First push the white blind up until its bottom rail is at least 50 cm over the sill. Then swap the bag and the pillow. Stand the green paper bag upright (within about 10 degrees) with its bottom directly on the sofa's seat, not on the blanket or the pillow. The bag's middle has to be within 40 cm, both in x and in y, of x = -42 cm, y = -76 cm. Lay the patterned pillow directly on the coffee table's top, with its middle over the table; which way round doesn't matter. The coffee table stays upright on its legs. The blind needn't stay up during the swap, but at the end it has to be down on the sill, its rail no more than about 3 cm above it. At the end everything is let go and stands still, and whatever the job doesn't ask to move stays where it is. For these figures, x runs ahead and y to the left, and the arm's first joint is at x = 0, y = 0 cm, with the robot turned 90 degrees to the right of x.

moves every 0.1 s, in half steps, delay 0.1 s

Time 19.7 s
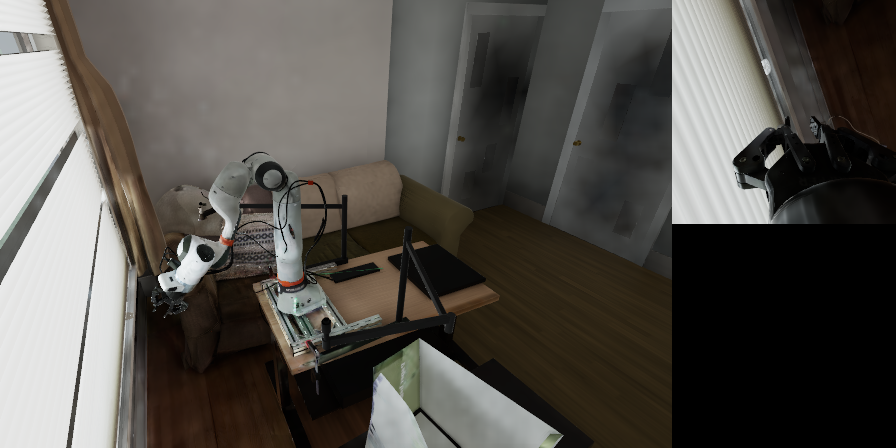C527 R333729511438578498578562502040e436604565

R606494503514490486500
R608498505514490486500
R612500506513488482500
R620502500515486477500
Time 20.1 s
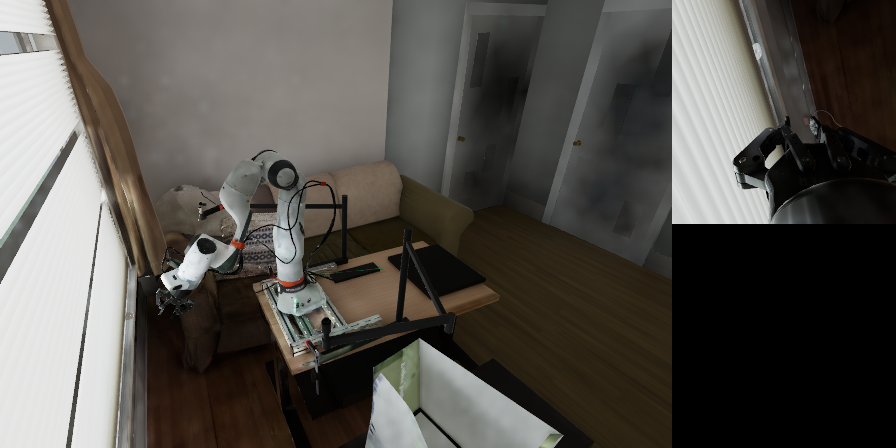C527 R344725504445583494583555511040e445602567

R603504515515492483500
R605506517517492481500
R611508516519490479500
R618508510519488475500
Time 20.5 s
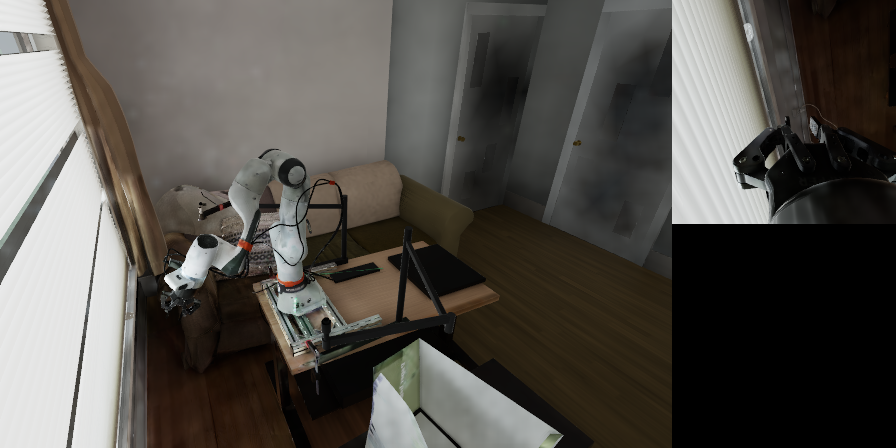C527 R354722497453588491585548520040e451602570

R603510519517492479500
R605510519517490477500
R607510517517490475500
R616508508519486471500
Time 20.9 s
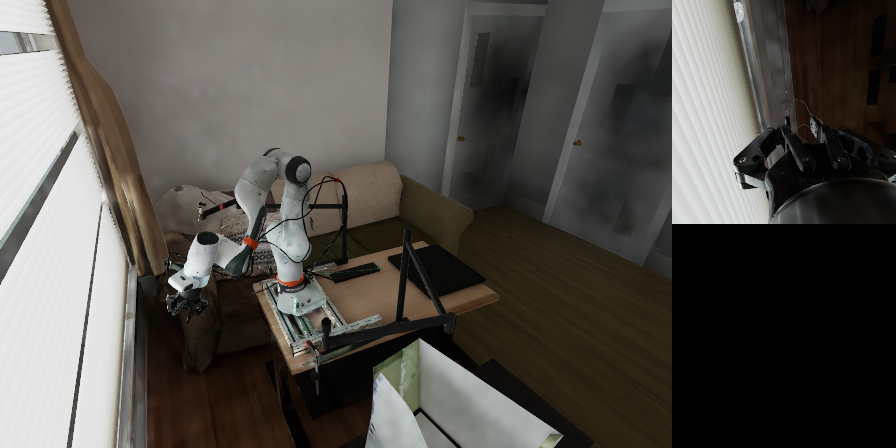C527 R365720491463592490587539531040e454602574

R599508515517490477500
R598506511519490477500
R602506509519488475500
R612504502521486471500
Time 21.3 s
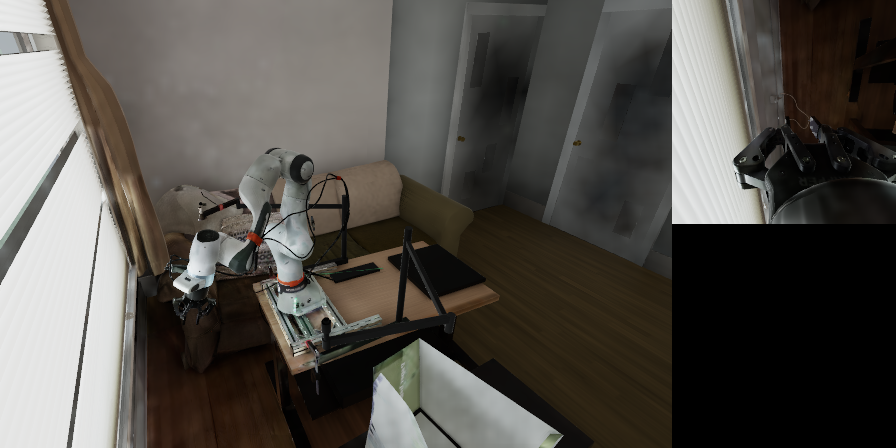C527 R375718486471595490587531538040e455602577

R594506511519490475500
R594504511519490475500
R598506509519488473500
R610504504521484469500
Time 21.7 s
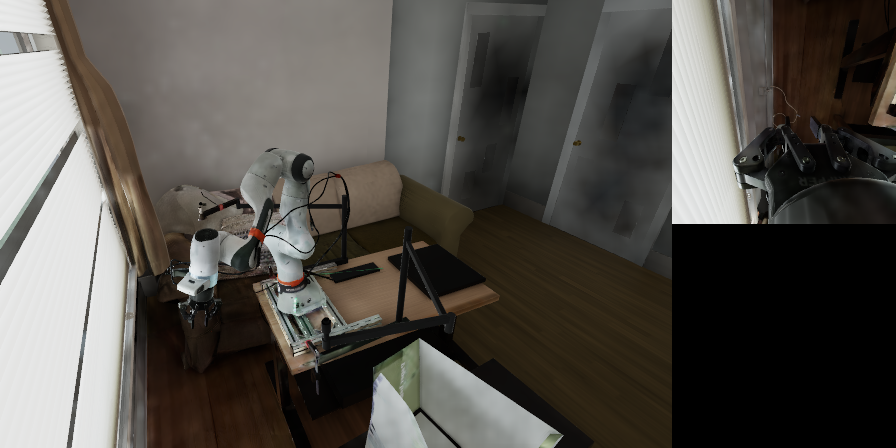C527 R385716480480598491586522547040e454602578

R592508511519488475500
R596510513519486477500
R601514515521484479500
R614516512521480477500
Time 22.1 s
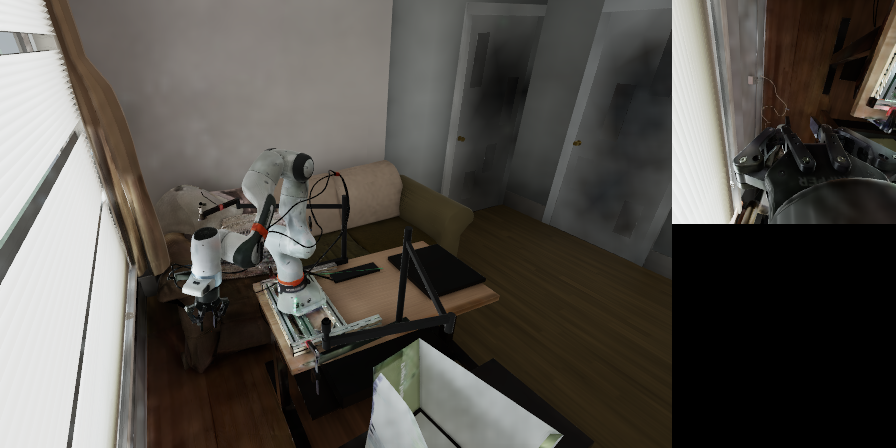C527 R397713474491599491582513556040e454602578

R597518519519484481500
R599518525520480485500
R605520533520476489500
R615520534520472491500
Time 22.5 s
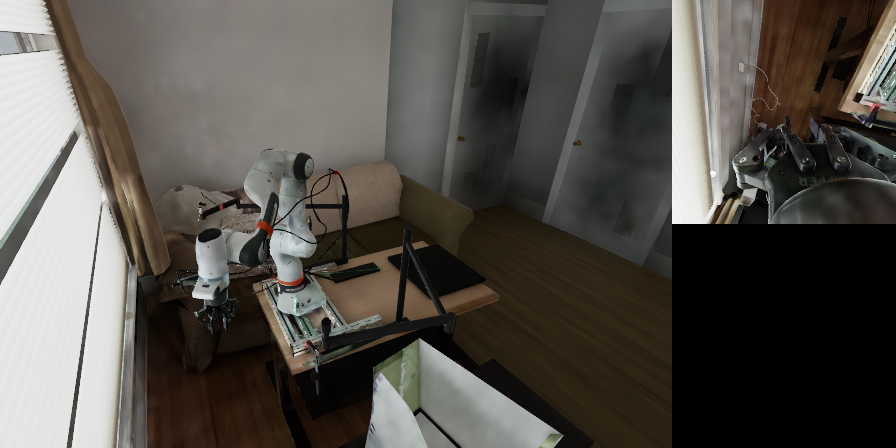C527 R408712470496600492574508566040e453602578

R623518538518470493500
R627516542518468493500
R620514548518470495500
R618514552516470497500
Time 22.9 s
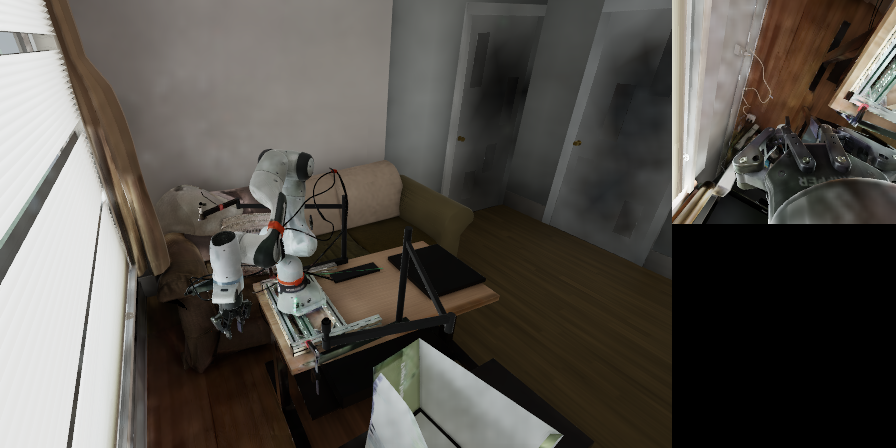C527 R421712467498600493563506577040e453602579

R618514556516470497500
R612516558516470497500
R612518562516470499500
R610520563516468499500
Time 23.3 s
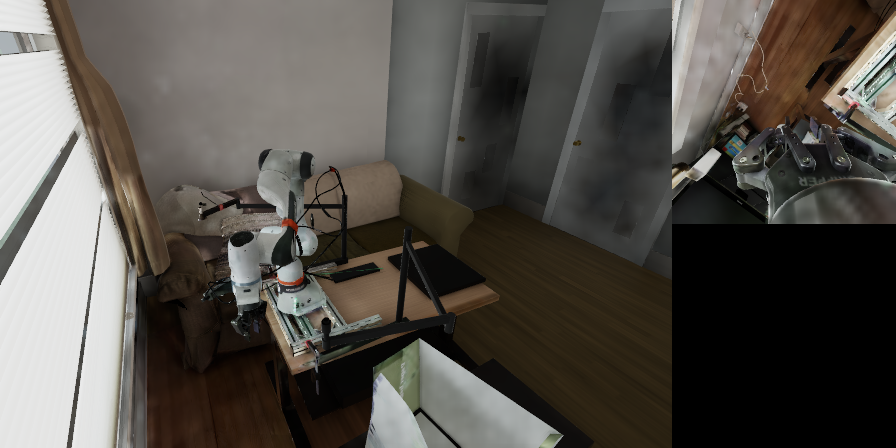C527 R436711465499600493548507587040e454602580

R604522563516470499500
R604522565516470499500e517504527
R602520563516470501500e517504523
R596520561516470501500
